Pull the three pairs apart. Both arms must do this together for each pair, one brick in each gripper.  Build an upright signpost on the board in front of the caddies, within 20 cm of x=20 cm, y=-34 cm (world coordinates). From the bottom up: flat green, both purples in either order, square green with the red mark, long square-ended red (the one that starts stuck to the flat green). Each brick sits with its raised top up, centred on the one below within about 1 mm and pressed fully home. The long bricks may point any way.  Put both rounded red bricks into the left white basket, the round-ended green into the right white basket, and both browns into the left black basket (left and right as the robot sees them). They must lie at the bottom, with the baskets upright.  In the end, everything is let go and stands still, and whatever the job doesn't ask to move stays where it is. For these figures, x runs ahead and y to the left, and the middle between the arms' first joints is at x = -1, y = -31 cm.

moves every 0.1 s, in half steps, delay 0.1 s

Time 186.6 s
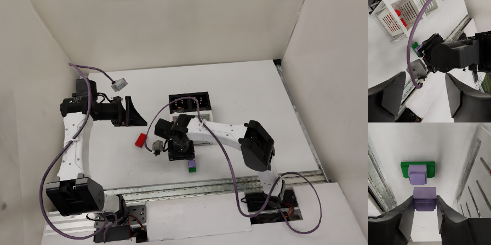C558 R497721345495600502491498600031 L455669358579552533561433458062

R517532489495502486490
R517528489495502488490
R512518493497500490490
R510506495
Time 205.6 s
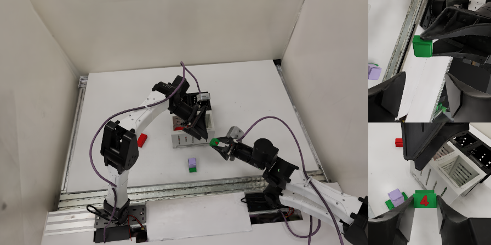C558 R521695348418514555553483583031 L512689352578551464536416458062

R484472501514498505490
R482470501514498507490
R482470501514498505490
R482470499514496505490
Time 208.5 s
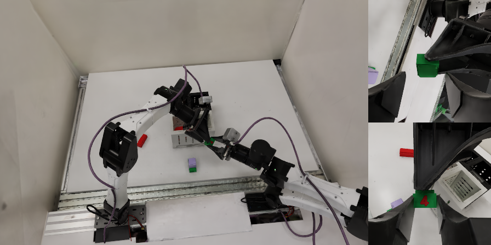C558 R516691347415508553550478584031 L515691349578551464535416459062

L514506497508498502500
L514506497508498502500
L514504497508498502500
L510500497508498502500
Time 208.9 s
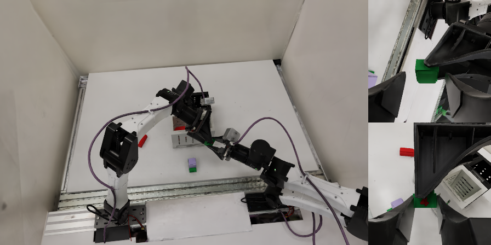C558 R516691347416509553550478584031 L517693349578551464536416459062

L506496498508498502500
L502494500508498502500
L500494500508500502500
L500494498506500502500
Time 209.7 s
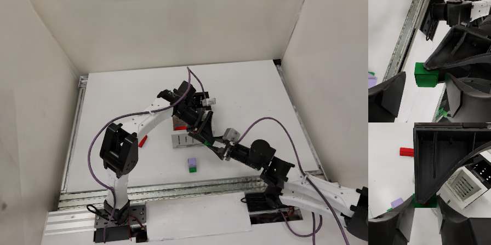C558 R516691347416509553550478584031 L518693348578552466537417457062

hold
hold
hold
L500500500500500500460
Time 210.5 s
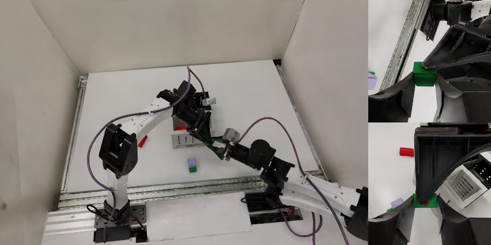C558 R516691347416509553550478584031 L518692348578553467537418456031

L500500500500500500490
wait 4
R500500500500500500517
R500500500500500500517
R500500500500500500515
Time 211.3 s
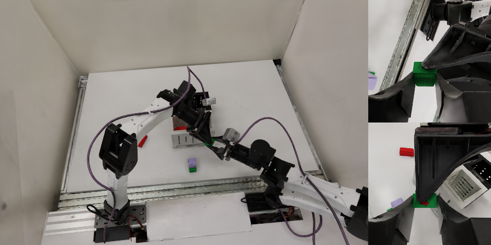C558 R516691347416509553550478584039 L518692348578553467537418456031

hold
hold
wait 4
L492494506
L481488509
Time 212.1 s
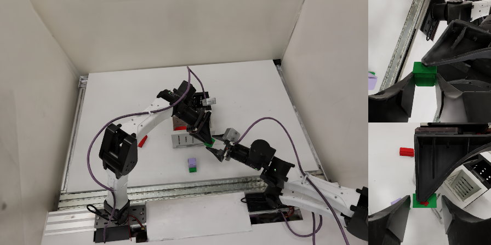C558 R516691347416509553550478584047 L518692348578553466537418457031

R506500496 L471486512502502500490
R512500493 L465484514508506500490
R521500487 L463498514518514509490
R525502483 L465514510525522519490
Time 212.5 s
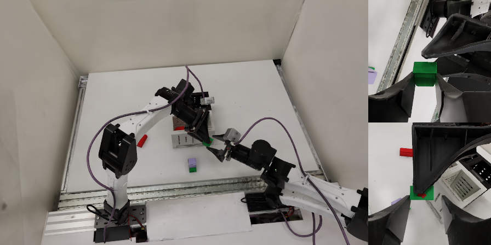C558 R517690347416508553550478584047 L515690348577554466538419456031

R529504484 L470534504529530528490
R531508484496500494500 L470556502528532534490
R539490490494498494500 L468574494526534539490
R542466492494496494500 L468576492528536542490
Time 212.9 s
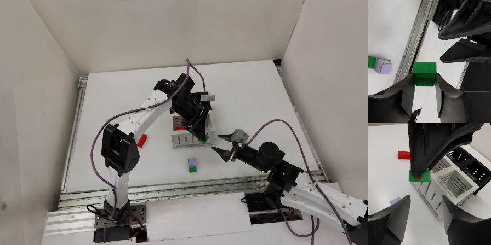C558 R522687345417505555553478582047 L511690350568566468539430440031

R530468494494494494500 L474556499520528531490
R527464487494490494500 L476552503522528529490
R525474485493488490500 L474554505522528531490
R519490485491488489500 L478548505519522525490
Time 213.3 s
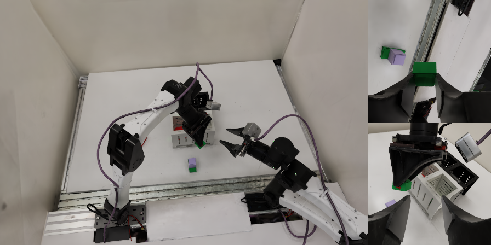C558 R528676347418502557556478580047 L508695348554578468539444427031

R527472489494490492500 L480552503521526527490
R525468483492486492500 L476554505522528531490
R517480483492486492500 L480548507519522527490
R523468487492486494505 L480550505520524529490
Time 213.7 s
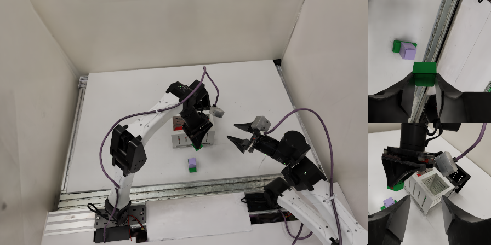C558 R535668348420503559557477579047 L506699348542587473536457417031

R519472483490482493505 L478552507522526531490
R513486487488484493500 L477548509519522527490
R517474487490484495500 L476552507520526529490
R513472481490480495500 L472556504522526533490
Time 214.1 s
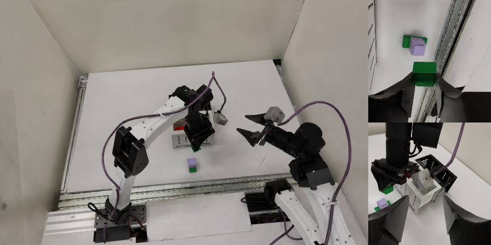C558 R541659349421503561558476578051 L505702348530593479531470410031

R511480485490482495500 L472554504516522529490
R517470489490484497500 L474552503518524531490
R509478482488480499500 L477546509521524527490
R511480485488482499500 L477544511521522525490
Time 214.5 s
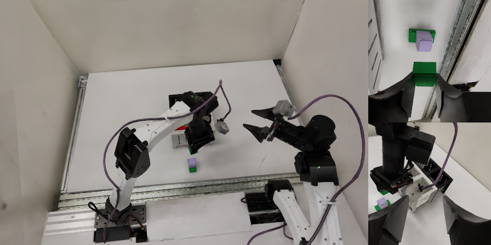C558 R545651348420504560557474578051 L502706347517597485525481405031

R505494486490484499500 L478548507524526529490
R491514481488482501500 L478548507528528532490
R485524483488482501500 L484546503523524525490
R489522487488488501500 L490540501517516517490
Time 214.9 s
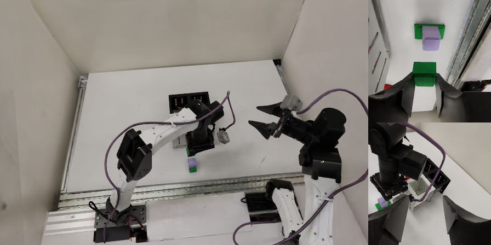C558 R548647348419505558555474579051 L500712346503600494515493401031

R492520492490490501500 L494534506512508509490
R494518494490492501500 L496530508508504504490
R496516498492494502500 L498526504506504502490
R496512500494496502500 L500522500
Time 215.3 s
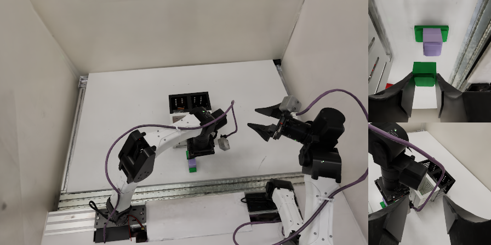C558 R547648347416506555552476582051 L500716345499600498511498401031

R498508502 L498524496
R500506502 L498522496
R502506502 L496516498
R502506502 L496510500
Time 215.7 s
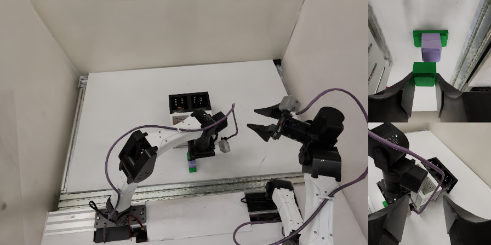C558 R546649347416507553551477583051 L500719345499600498510498401031

R500506502 L494506500
R500504502 L492506500
L490506499
L492504500
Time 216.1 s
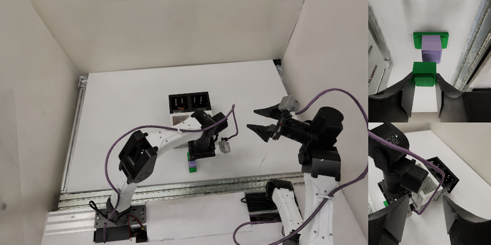C558 R546650347416507553551478583051 L501720345499600499510499400031

L496500500
hold
hold
hold
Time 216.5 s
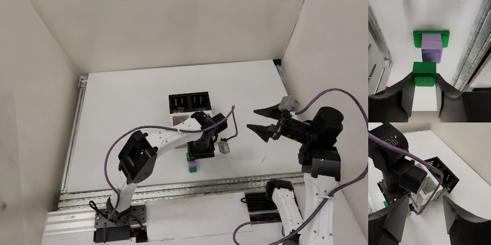C558 R546650347416507553551478583051 L500720345498600500510500400031

hold
hold
hold
L500504498
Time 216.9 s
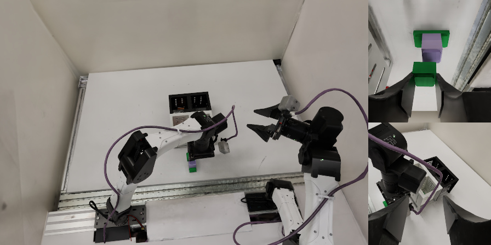C558 R546650347416507554551478583051 L500720345498600500510500400031

L502506496
L504508494
L508508494
L508508494
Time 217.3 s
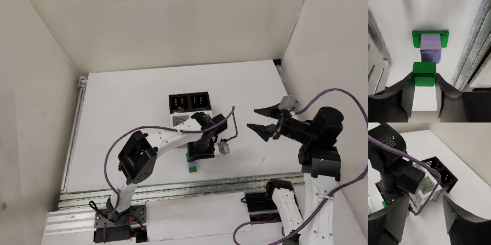C558 R547650347416507554551477583051 L500721344498600500509500400031

L508510494
L508512494
L508512492
L508514492
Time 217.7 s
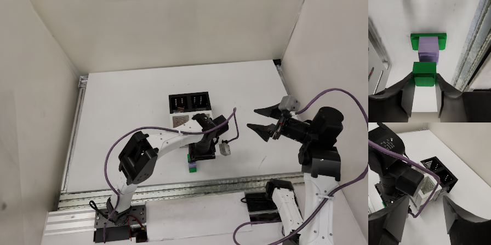C558 R547650347416507554551478583051 L501721343498600500508500400031

L506516492
L504514496
L504512498
L502510500
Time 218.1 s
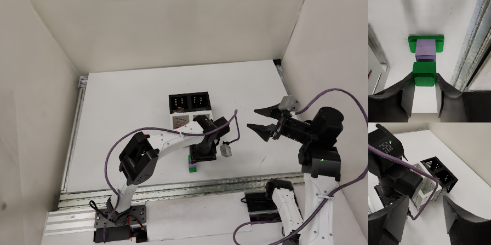C558 R546649347416507554551478583051 L502722342499600500508500400031

L502510500
L502510500
L502510498
L502510500
L500510500
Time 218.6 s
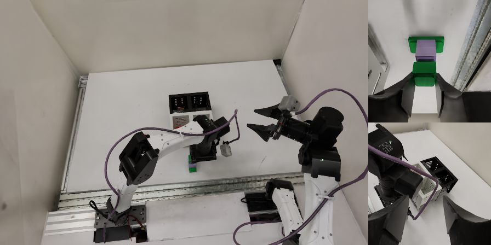C558 R546649347416507554551478583051 L502722342499600501509501400031

L500510500
L500508500
L500508500
L500504500
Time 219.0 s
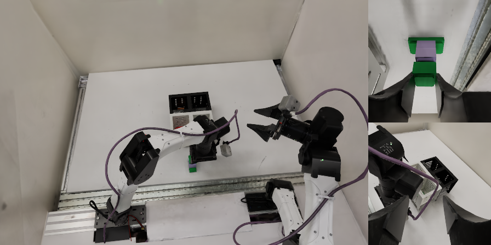C558 R546649347416507554551478583051 L502723342498600500509500400031

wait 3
L500502500500500502490
L500506500
L500510498498500504490
L500512500
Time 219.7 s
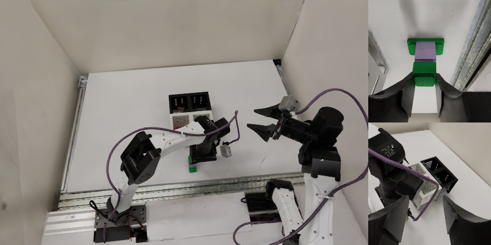C558 R546649347416507554551478583051 L502724342497600499509500400031

L498512498498500504490
L500514500
L498518498496500506490
L498520498496500506490
L496524496496500506490
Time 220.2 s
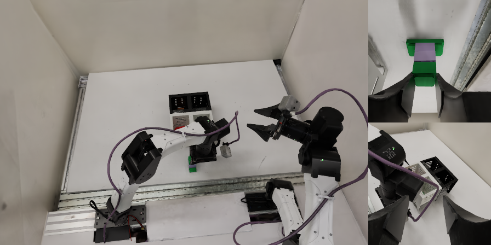C558 R546649347416507554551478583051 L502725342496600499509499400031

L496526496
L494528494498500502490
L494526494
L494526494
L494526494
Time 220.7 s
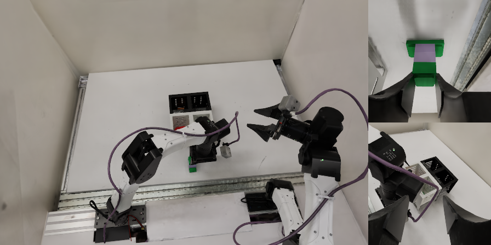C558 R546649347416507554551478583051 L502725342496600499509499400031

L494526494
L494526494
L494526494
L494526494
L494526494
L494526494
L494526494
L494526494
L494526494
L494526494
L498512498498500502518
L500500500500500500518
L500500500500500500515
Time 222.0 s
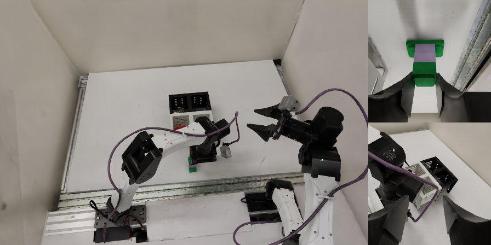C558 R546649347416507554551478583051 L502725342496600499509499400039

hold
L500482500
L500466500
L502448502
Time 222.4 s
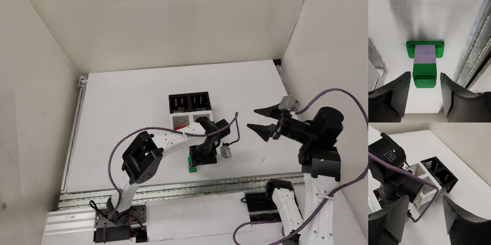C558 R546649347416507554551478583051 L502725342496600499509499400047

L502434502
L498440500
L492452496
L468454494498488502500
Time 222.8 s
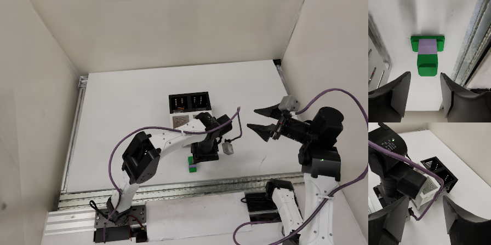C558 R546649347416507554551478583051 L503719343497600500509500400047

L452448495500478502500
L430438500502464498505
L412428505502454496505
L418436505502460498500
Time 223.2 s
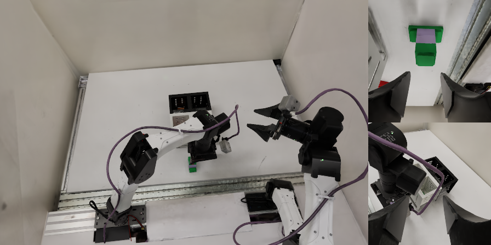C558 R546649347416507554551478583051 L499715343496600499518499402050

L417440509502458498500
L419450508500460500500
L426460504498464502500
L417462513500462500505
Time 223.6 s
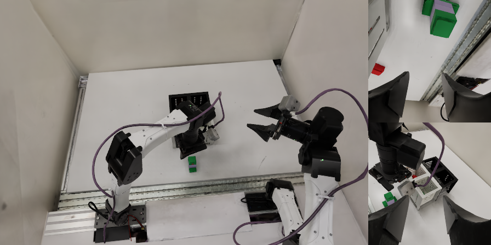C558 R546649347416507554551478583051 L488708346497600499537500407052

L411466521500458500505
L421472516500464500500
L421484522500464500500
L422494526500464500500
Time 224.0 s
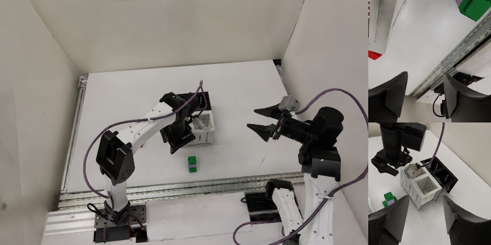C558 R546649347416507554551478583051 L477705351497600499555500416056

L426500526500466500500
L424502538502464498505
L425504544504464496505
L431506546506466496500
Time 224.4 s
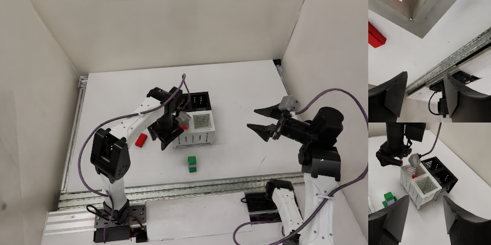C558 R546649347416507554551478583051 L466707355496600496568500427059

L431510552506466496500
L433514554504466498500
L433518560502466498500
L453516545500476500500
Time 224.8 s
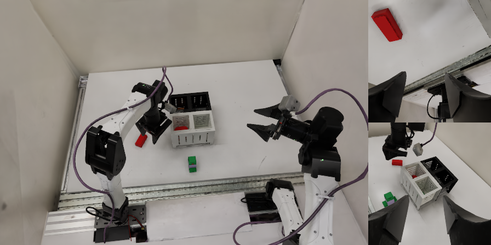C558 R546649347416507554551478583051 L455708363498600497580500440061

L459524552502478498500
L463526556506480498500
L458530562508478498500
L463524552508480498500
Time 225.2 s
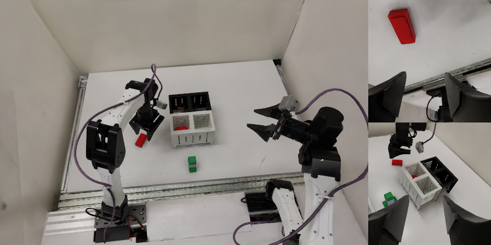C558 R546649347416507554551478583051 L448714369497600495587500450061

L474528543508484498500
L486528531508490498500
L491532526506494498500
L491536520504494498500
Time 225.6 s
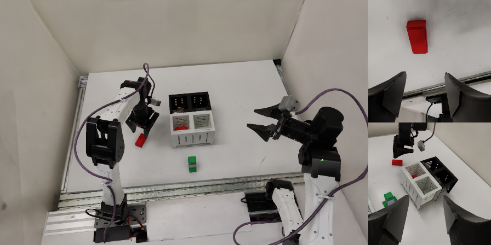C558 R546649347416507554551478583051 L444718374498600497590500457061

L489538511
L488534507
L488528507
L488526505
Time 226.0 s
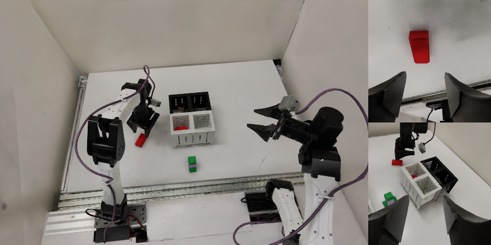C558 R546649347416507554551478583051 L444722376499600498590501457061

L488526503498496500500
L488528501
L490522501
L490516499
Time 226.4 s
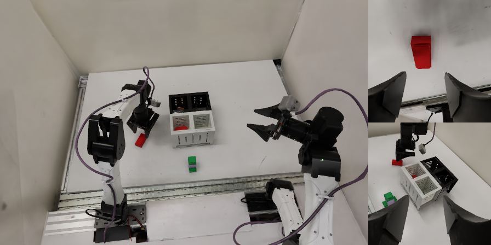C558 R546649347416507554551478583051 L444725377499600499591501458061

L490510499
L490508497
L490508497
L490508495
L492506496
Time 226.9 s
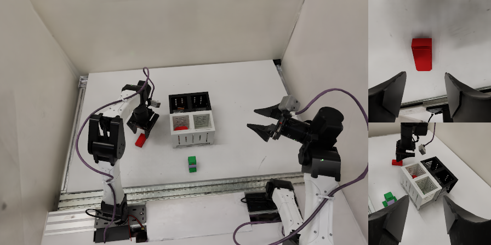C558 R546649347416507554551478583051 L443726377499600499591501459061

L496506498
L500502500
hold
hold
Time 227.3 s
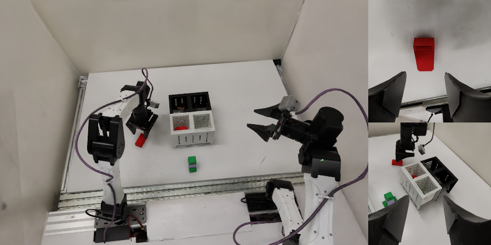C558 R546649347416507554551478583051 L442727377499600498591500459061

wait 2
L500506498
L498516498502498500500
L496522496
L496526498
L496522502
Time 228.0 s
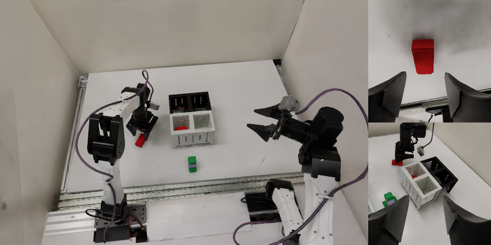C558 R546649347416507554551478583051 L442729376498600497591500459061

L496522506
L496522504
L498520504
L498518504
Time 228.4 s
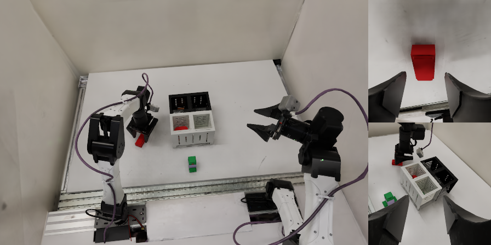C558 R546649347416507554551478583051 L442733375499600497592500460061

L500518504
L500520504
L498520504
L498514502
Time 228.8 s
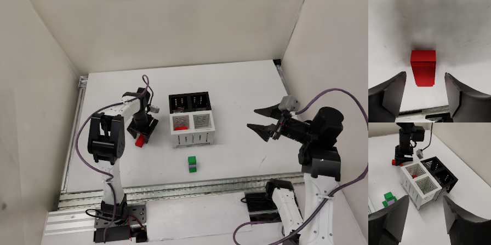C558 R546649347416507554551478583051 L442735376499600498592500460061

L498508502
hold
hold
hold
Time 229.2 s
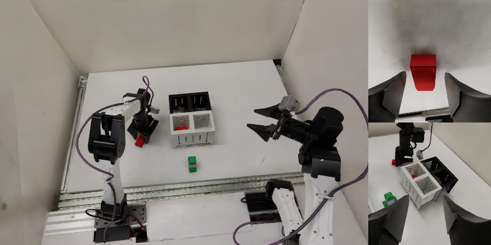C558 R546649347416507554551478583051 L442737376499600498592500460061

hold
hold
hold
L500500500500500500460
L500498500500500500460
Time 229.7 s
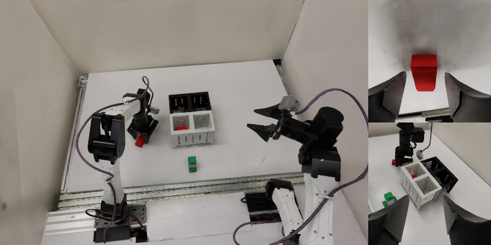C558 R546649347416507554551478583051 L441737376499600498592500460056

L500498500500500500469
L500498500500500500490
L500500500500500500490
L500500500500500500489
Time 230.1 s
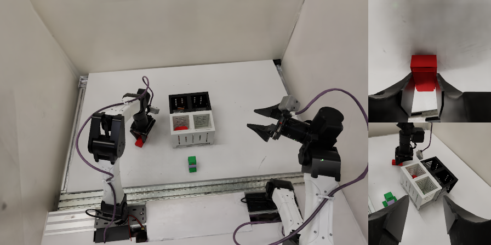C558 R546649347416507554551478583051 L441737376499600498592500460031

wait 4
L500476500
L500452500
L500412492500504500490
L503370490504506498490
L508354462506518498490
L514348433506530498490
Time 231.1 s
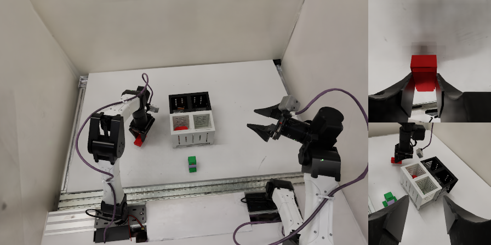C558 R546649347416507554551478583051 L441730375498600496592500460031

L521376407504542498490
L532410398500550500490
L529450405496546502490
L537472414494548502490
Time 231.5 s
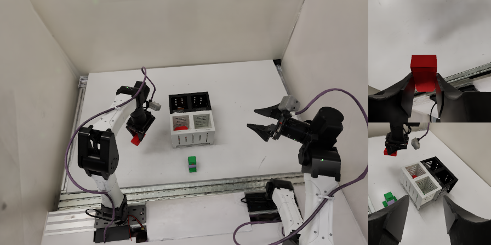C558 R546649347416507554551478583051 L444713364499600501585501447031

L542480422498548500490
L537480440500540500490
L549476445502544498490
L559474451502546498490
